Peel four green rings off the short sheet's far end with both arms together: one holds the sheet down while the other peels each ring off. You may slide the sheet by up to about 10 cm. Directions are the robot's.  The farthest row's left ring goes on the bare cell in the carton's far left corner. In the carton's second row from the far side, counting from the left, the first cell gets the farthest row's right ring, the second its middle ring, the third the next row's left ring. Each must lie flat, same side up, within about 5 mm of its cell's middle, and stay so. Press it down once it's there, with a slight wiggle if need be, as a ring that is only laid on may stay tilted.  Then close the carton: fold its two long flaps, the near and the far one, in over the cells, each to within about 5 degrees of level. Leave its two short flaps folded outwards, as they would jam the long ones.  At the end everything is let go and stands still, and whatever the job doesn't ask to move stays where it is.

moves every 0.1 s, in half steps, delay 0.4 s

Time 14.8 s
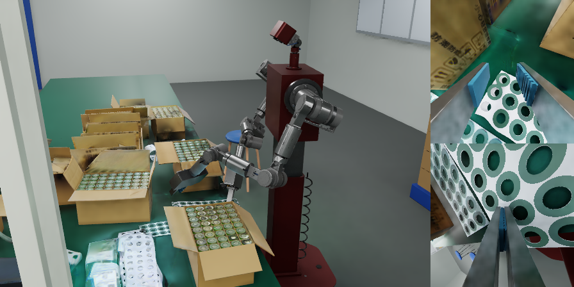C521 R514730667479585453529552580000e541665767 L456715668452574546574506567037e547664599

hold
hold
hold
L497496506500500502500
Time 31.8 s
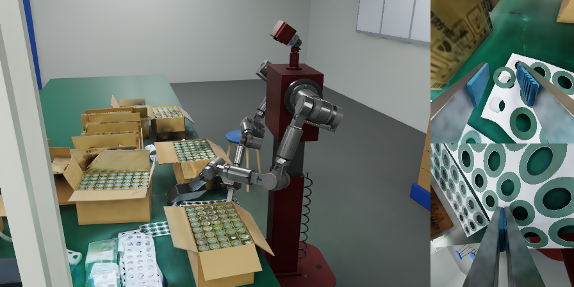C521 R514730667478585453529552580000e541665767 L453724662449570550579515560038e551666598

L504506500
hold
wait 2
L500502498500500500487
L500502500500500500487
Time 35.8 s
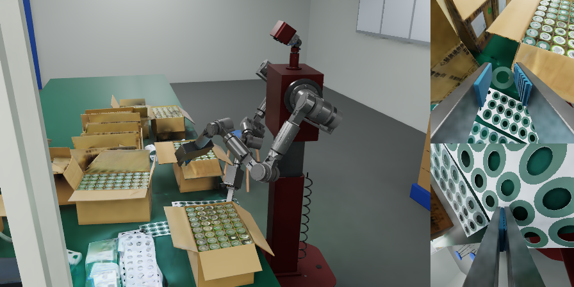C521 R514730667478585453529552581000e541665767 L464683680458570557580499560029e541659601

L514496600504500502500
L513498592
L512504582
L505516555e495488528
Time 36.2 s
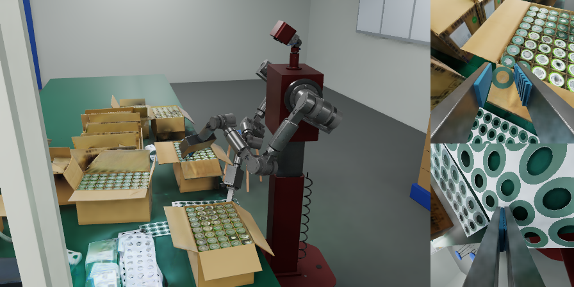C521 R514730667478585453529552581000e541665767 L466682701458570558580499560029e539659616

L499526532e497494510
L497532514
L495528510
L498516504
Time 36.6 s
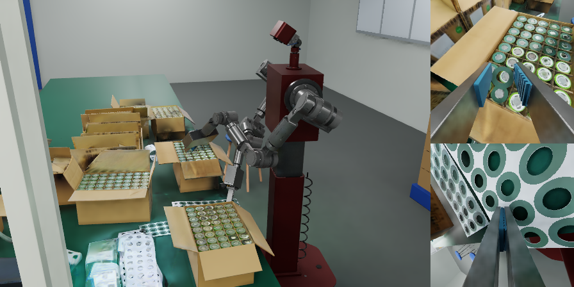C521 R514730667478585453529552581000e541665767 L469683721457568559580498560029e539657630

L500504502
hold
hold
L502506498
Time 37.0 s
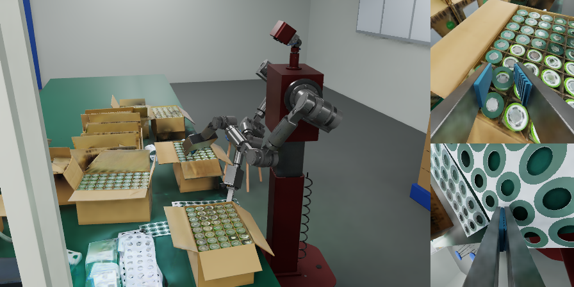C521 R514730667478585453529552581000e541665767 L468689724457569559580498560029e539657631

L502512498
L502514498
L500512500
L500506500
hold
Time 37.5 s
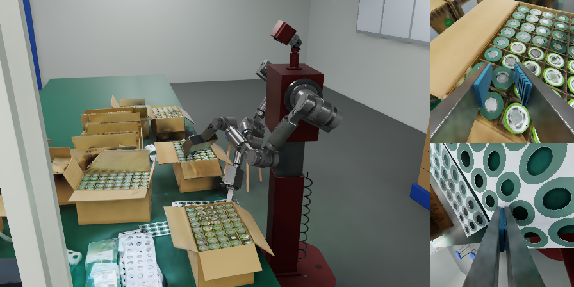C521 R514730667478585453529552581000e541665767 L468690724457569559580498560029e540657631

hold
hold
L500502498
L498502498
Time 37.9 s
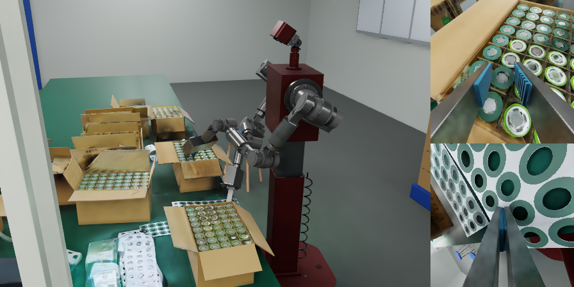C521 R514730667478585453529552581000e541665767 L468692724457568559580498560029e540658631

hold
hold
hold
hold
L500500500500500500514
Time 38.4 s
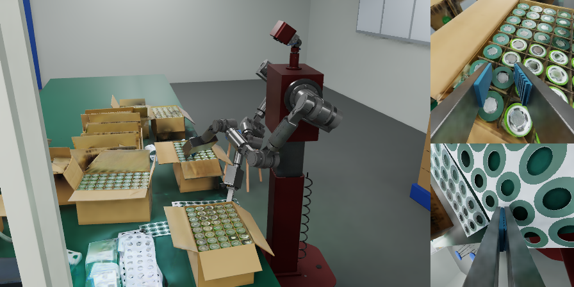C521 R514730667478585453529552581000e541665767 L468692724457568559580498560029e540658631

L500500500500500500506
hold
hold
hold
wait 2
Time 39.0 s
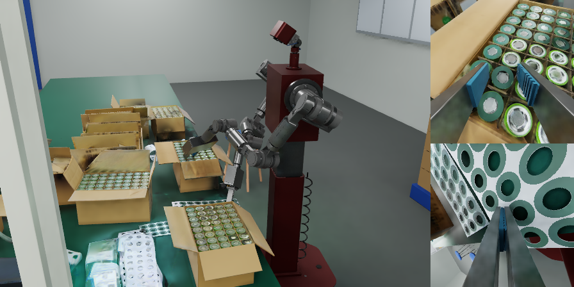C521 R514730667478585453529552581000e541665767 L468692724457568559580498560038e540658631

L500490498500506500500
L502482496500510502500
L501482494500508502500
L502484496498508502500
L500488498498504500475
L500490500500500500475
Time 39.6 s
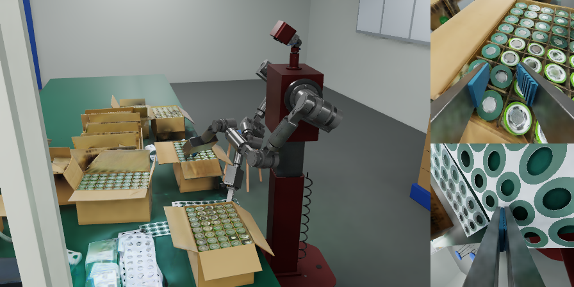C521 R514730667478585453529552581000e541665767 L469692724459568560582498558037e540657630

L500504500500500500489
L500518500
L500520500
L500518500
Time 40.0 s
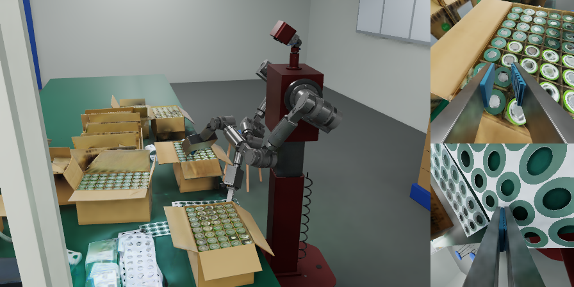C521 R514730667478585453529552581000e541665767 L469689723461569561584500554019e538656629

L500514500
L502512500
L502486500
L500462498
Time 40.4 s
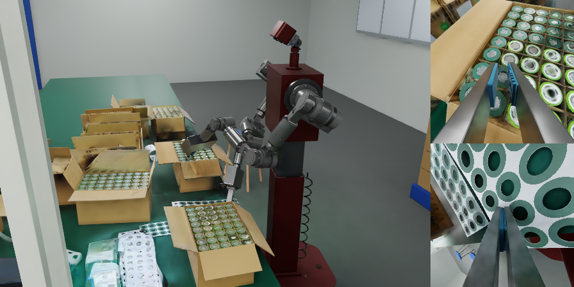C521 R514730667478585453529552581000e541665767 L469690723461568562584500554013e538656628

L496460461500496500500
L494464425500494500500
L491486393498492498508
L490498376498490498508
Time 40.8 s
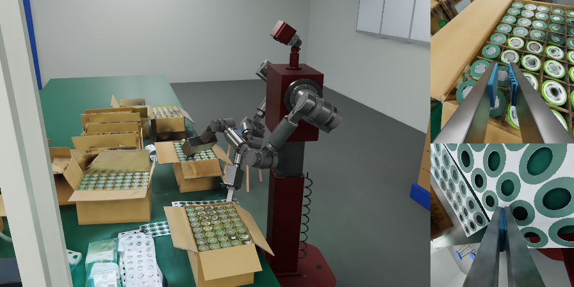C521 R514730667478585453529552581000e541665767 L469691723461569561584500554013e538657627

L489502370498490500508
L491504372498490498505
L491502374498490498507e527512428
L491502374498490500506e529508431
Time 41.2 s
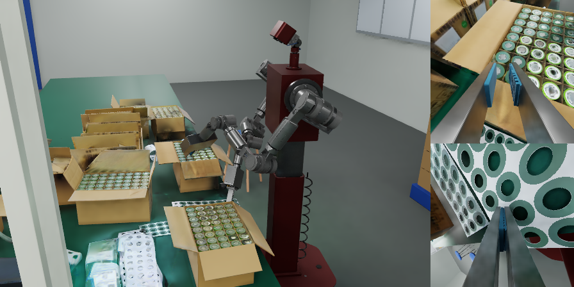C521 R514730667478585453529552581000e541665767 L467684706458569559582500558018e538658617

L493512387498490498507
L494522397498490498505
L498540415500482502500
L503556428501472506500
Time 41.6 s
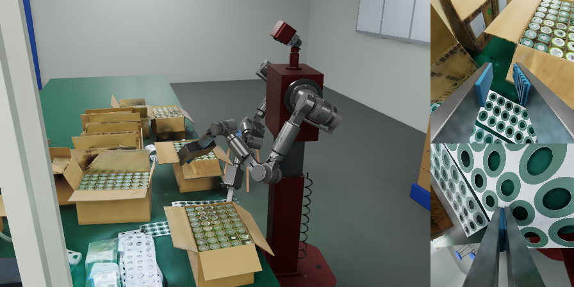C521 R514730667478585453529552581000e541665767 L465684680454569556577500563029e543660600

L512586457503462508500
L515608475503454510500
L519610492503456510500
L518604498503460510500
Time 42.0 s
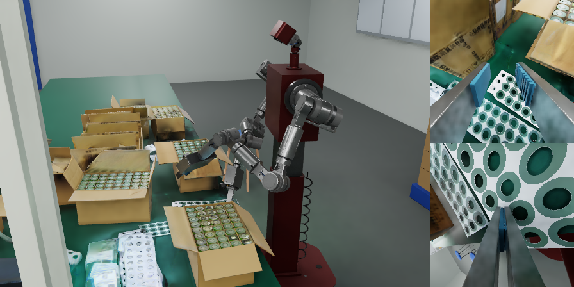C521 R514730667478585453529552581000e541665767 L464690659448569549570501572034e553664590

L512582501501476506500
L506560501500490502500
L498542498
L496532500
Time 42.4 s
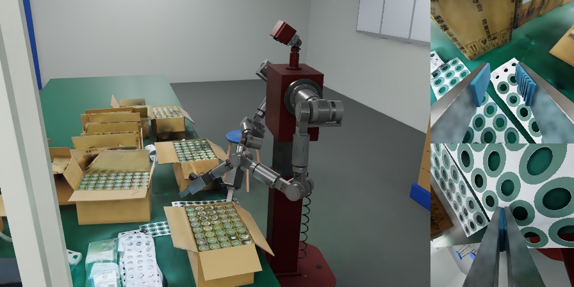C521 R514730667478585453529552581000e541665767 L466710654429563532544504590034e575678601

L498518500
L500504500
hold
hold
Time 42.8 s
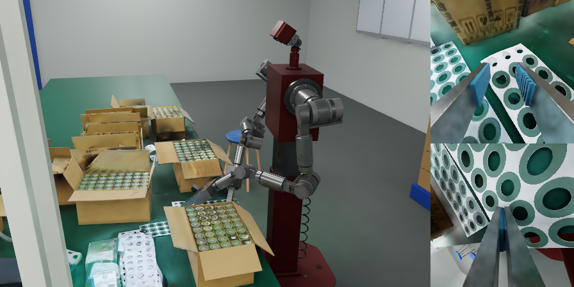C521 R514730667478585453529552581000e541665767 L467722654425561526536505593034e584680610

L498508496502500500506
L497516494502500500506
L497518494
L498518498
L498510500
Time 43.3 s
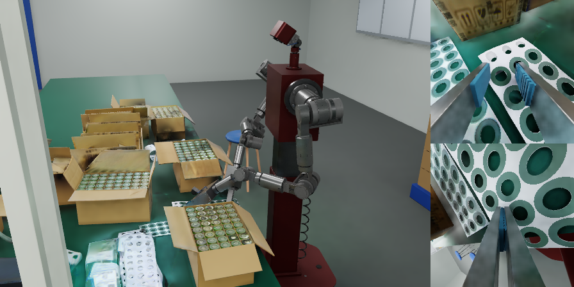C521 R514730667478585453529552581000e541665767 L467724654425561526536504593036e584680611

hold
hold
hold
L500506498
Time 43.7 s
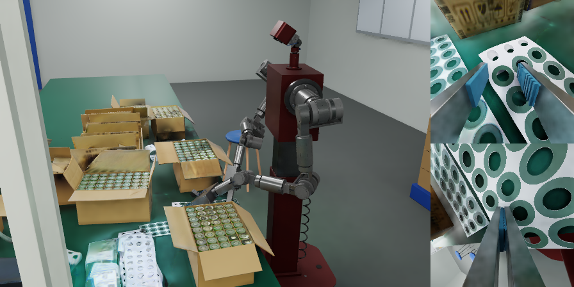C521 R514730667478585453529552580000e541665767 L466727654425560527536503593040e584680610

L500510500
L500506500500500500485
L500502500500500500485
L500500500498500500492
hold
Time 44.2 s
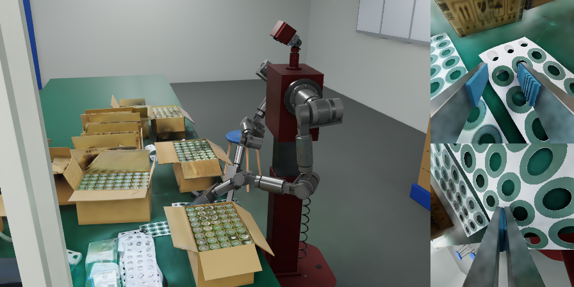C521 R514730667478585453529552580000e541665767 L466728654425561527536503593040e584680610

hold
hold
L500500500500500500506
hold
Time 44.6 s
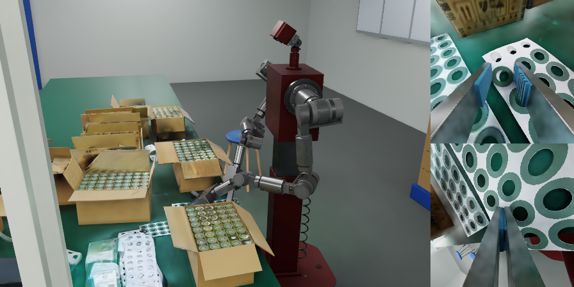C521 R514730667478585453529552580000e541665767 L465728653425560526536504593029e584680611

L502490500
L502480500
L504476502
L506474501
L506470501
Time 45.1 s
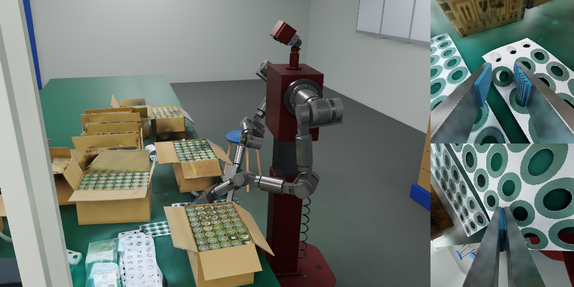C521 R514730667478585453529552580000e541665767 L465727653425561526536504593029e584680611

L504468500
L502482502
L502496500
hold
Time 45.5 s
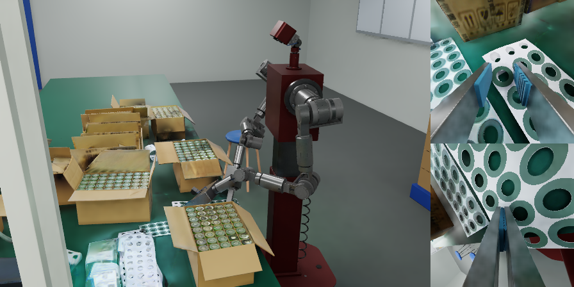C521 R514730667478585453529552580000e541665767 L467723653425561526536504593029e584680610

hold
hold
R500480500 L496480502500508498500
R500458500 L494460501500514496500
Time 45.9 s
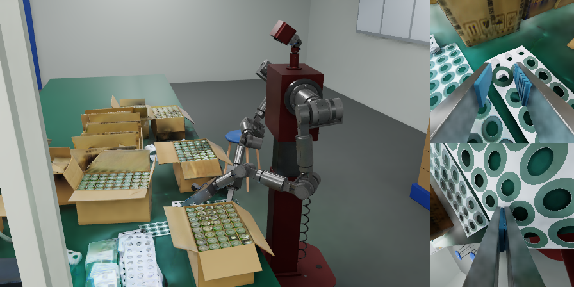C521 R514730667478585453529552580000e541665767 L467719654425561526536504593029e583680609

R498426500 L490436503499522494500
R496402502 L490424503497526492500
R495380506 L490416503497528494500
R495366508 L490418503499528494500
R492372517e449456491 L491426511499528494500
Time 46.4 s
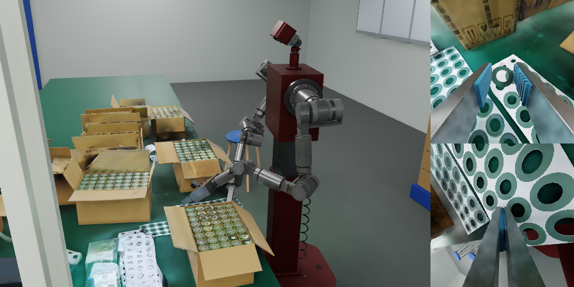C521 R515726669479586454529550582000e540664767 L467715654429563531543503590029e578678603

R489382527e448454497 L492432521497528492500
R479410552494498503500 L494442536497526494500
R475432570485496505500 L494448544498522496500
R466464599481496504500 L498460556500516498500
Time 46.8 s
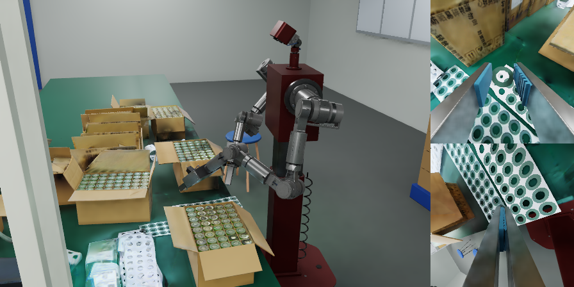C521 R514701671479586454529550581000e533659766 L465698655441568544560501580029e562670590

R462482617479494506500 L497466566502510502500
R459494627479494506500 L502480581502508502500
R459496629479496506500 L503488589502508500500
R461498631479496506500 L506494597502510500500
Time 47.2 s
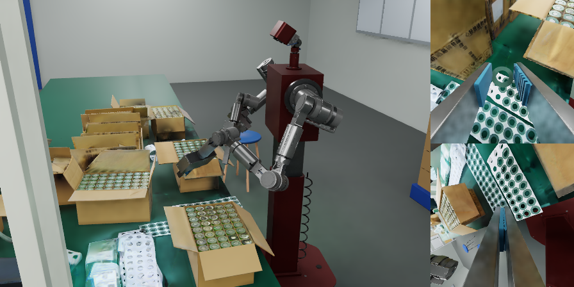C521 R510683684478582448526557578000e526656777 L464687663452571552574500568029e548660588

R463498631479496506500e592510648 L506496599502510502500
R471498632484498502500e596496626 L506496601502508502500
R479498633488500501500 L506496601502508502500
R484496635494502499500 L506496601502510500500
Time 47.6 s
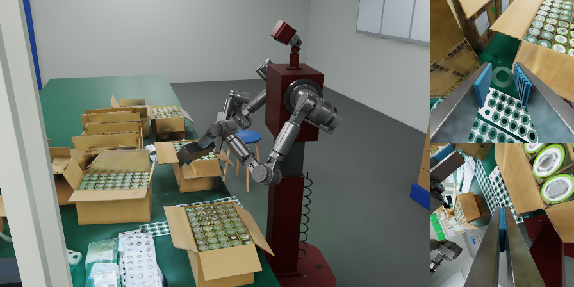C521 R501681710478573435518569570000e532662809 L465683680456570556578500562029e541658599

R492498638498504496500 L506496601504508500500
R497498624498504496500 L506494603504508502500e493486574
R501500611500506496500e561468548 L508496601502510502500
R501500574e540482526 L505498593502508502500
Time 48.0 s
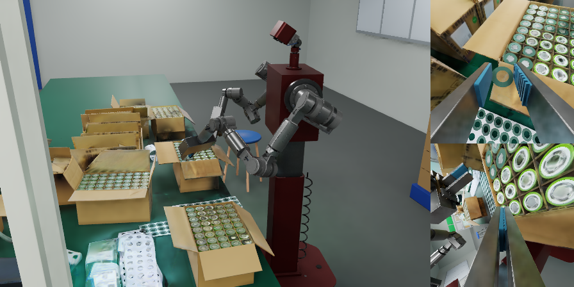C521 R496681738478565427515576563000e550660836 L466683701459569559582500557029e538657613

R500498544 L504500583502508502500
R498498518 L500514556
R498498504 L497526532
L496532516
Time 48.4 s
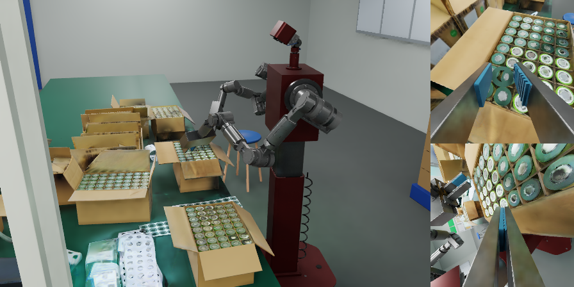C521 R495681763477566428518576563000e563652850 L467683722462568563585499552029e536654627

L497530510
L497516506e496496498
Le494496495
hold
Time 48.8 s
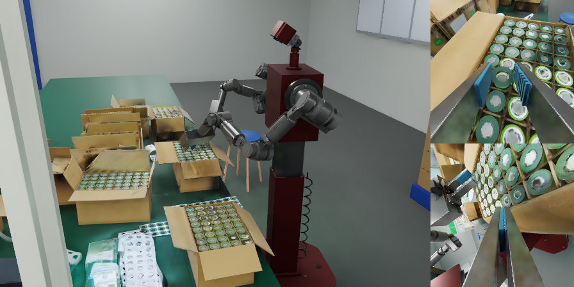C521 R495681767477566428519576563000e565651852 L467686732463567565587500550029e535651635

hold
hold
L499504494
L495508487
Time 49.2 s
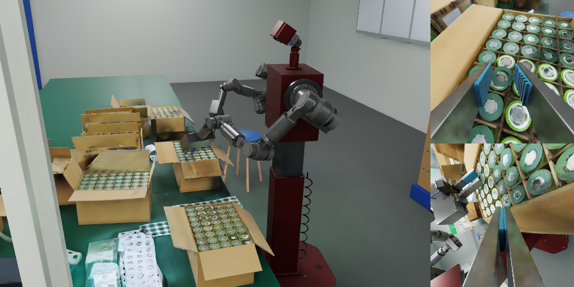C521 R495681767477566428519576563000e565651852 L467690734464567565587500549029e535651636

L497510490
L498510496
L500508500
L500508500
L500506500
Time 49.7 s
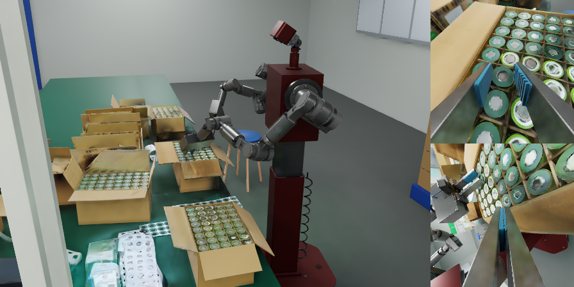C521 R495681767477566428519576563000e565651852 L466691732463567564587500550029e535651635

hold
hold
hold
L504500502
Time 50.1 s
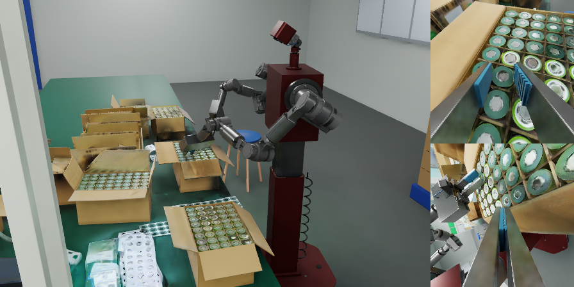C521 R495681767477566428519576563000e565651852 L466692732463567565587500549029e536651634

L506500505
L504500502
hold
hold
hold
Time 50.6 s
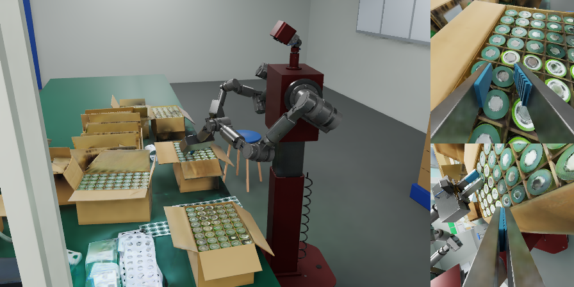C521 R495681767477566428519576563000e565651852 L466692732463567565587500549029e536652634

L500502500500500498514
L500500500500500500507
hold
hold
hold
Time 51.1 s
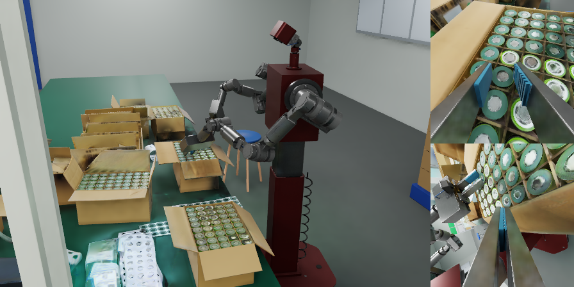C521 R495681767477566428519576563000e565651852 L466692732463567565587500549033e536652634

hold
hold
L502486500
L502470498
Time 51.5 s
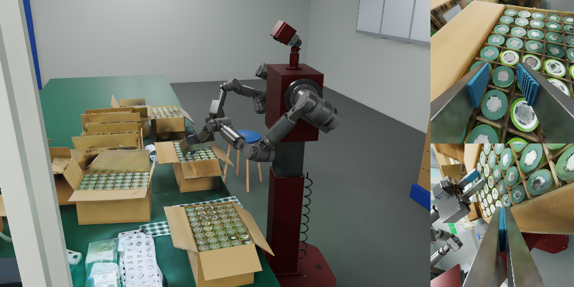C521 R495681767477566428519576563000e565651852 L467692733463567565587500549037e536652634

L502476498500500500474
L500488500500500500474
L500506500500500500489
L500516500
L500518500
L500518500
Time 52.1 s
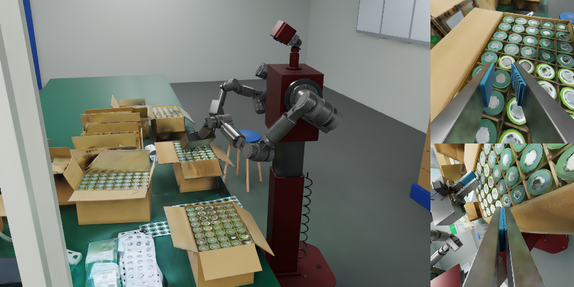C521 R495681767477566428519576563000e565651852 L467688733463566565587500549019e535651634

L500516500
L500512500
L500490500500500500513
L500470500500500500513
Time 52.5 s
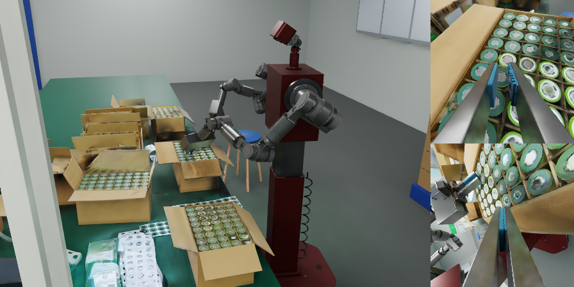C521 R495681767477566428519576563000e565651852 L467691733463567565587500549013e536652634

L500462500500500500537
L500462500500500500533
L500478500500500500512
L500494500
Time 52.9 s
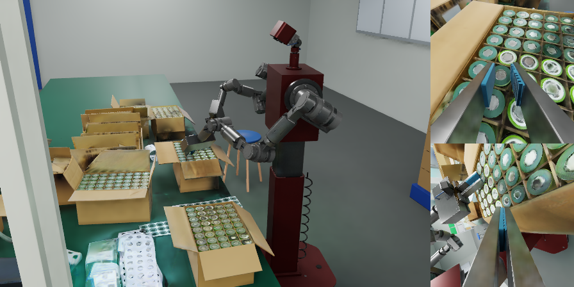C521 R495681767477566428519576563000e565651852 L467691732463567565587500549023e536652634

hold
hold
hold
L494500481500498500489
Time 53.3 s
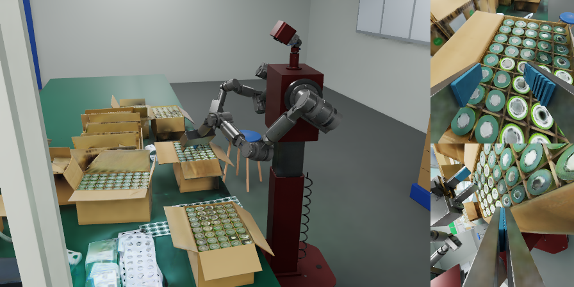C521 R495681767477566428519576563000e565651852 L467686732463567565587500549058e535650634

L490500461500496500489
L486502442498494498478
L483502434498494498481
L483502432498496500476
L483502434498496500481
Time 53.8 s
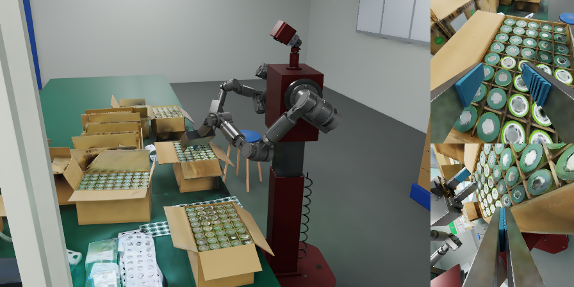C521 R495681767477566428519576563000e565651852 L467685730463567564587500550050e534651632

L488508457498496500489
L494514477500498500494
L499518492
L500522496
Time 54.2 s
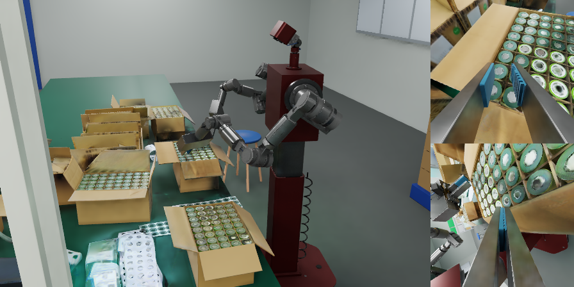C521 R495681767477566428519576563000e565651852 L463686716461568562585500553020e534653624

L500512500
hold
hold
hold
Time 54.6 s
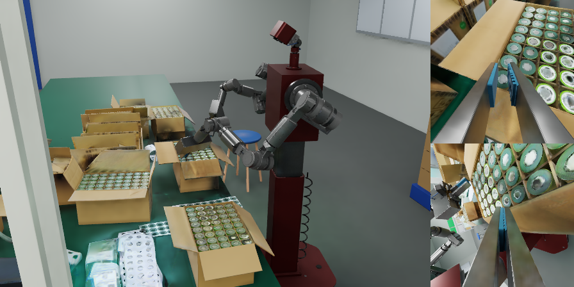C521 R495681767477566428519576563000e565651852 L462688712460568562584500554013e535654620

L500508500
L498514500
L500514500
L500512500
L500510500
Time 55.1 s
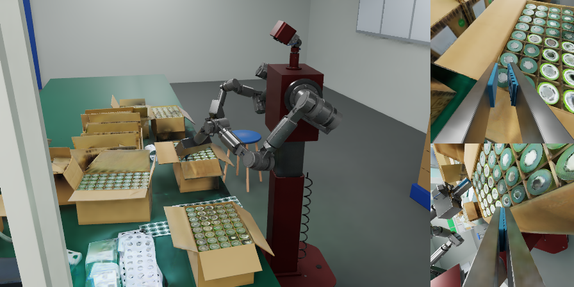C521 R495681767477566428519576563000e565651852 L462689712460568562584499554013e535655620

L500508500
L500506500
hold
L502486500498500500507
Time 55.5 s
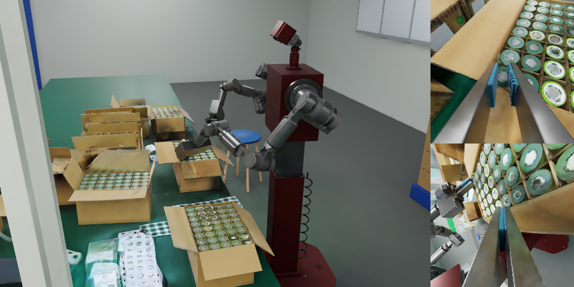C521 R495681767477566428519576563000e565651852 L462691712460568562584499554013e536655620

L502468500498500500507
L500462500500500500529
L498460500500500500526
L500478498500500500508
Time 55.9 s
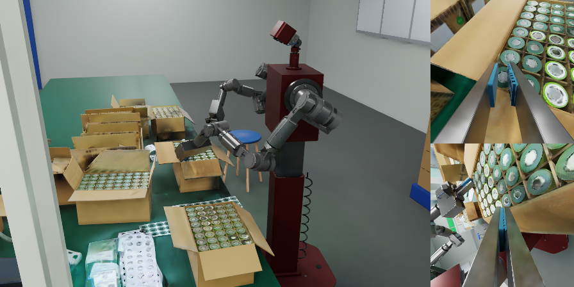C521 R495681767477566428519576563000e565651852 L462692712460568562584500554014e536655620

L500494500
hold
hold
hold
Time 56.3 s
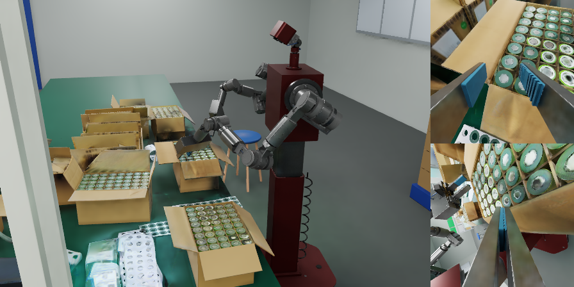C521 R495681767477566428519576563000e565651852 L462686712460569561584500554045e534653620

R502502522 L491500489507492493492
R504506543500502498500 L482502478514484485492
R508510581502504496500 L468502463523474474479
R513512612502506496500 L459504452529466467481
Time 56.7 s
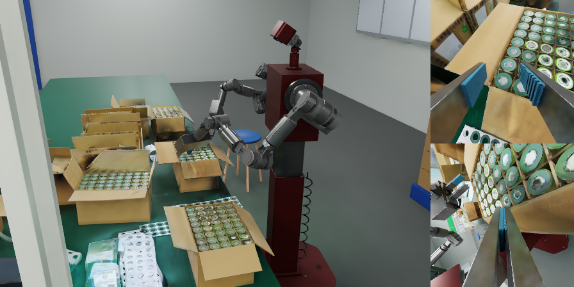C521 R495681767477566428519576563000e566650852 L462685712460568561584501554045e534653620

R510520616502508496500 L459508452532464465479
R511530608503506494500 L462512456532464465484e500502476
R511560567 L469540473520476478488e500500482
R507588531 L473570485509490491494
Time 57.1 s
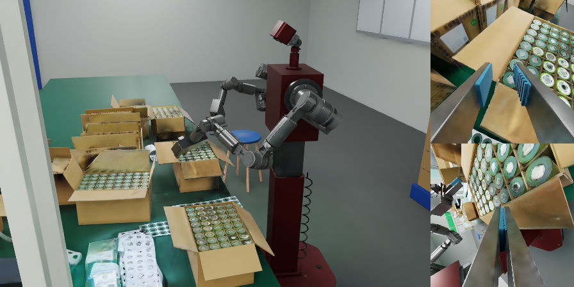C521 R496682779477566429520575563000e571647856 L457684706461566564574481565026e535654618

R508598499e514554463 L480566516504496496500
R506596481e510558459 L486552543
R511572455 L487534551
R514550439 L487524549e476466536
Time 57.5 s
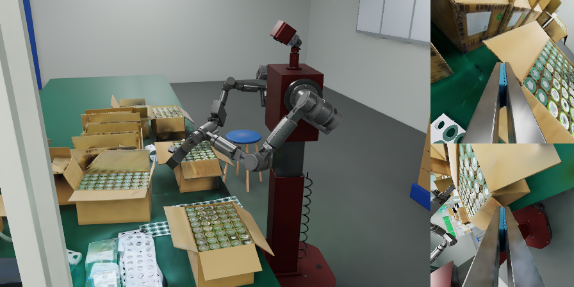C521 R498692798476568431524573563000e579644858 L449691698459562567553456572000e535654616

R514532443 L491498529e479470510
R513522455 L493474507
R508496479 L494454497
R504474496 L496442496
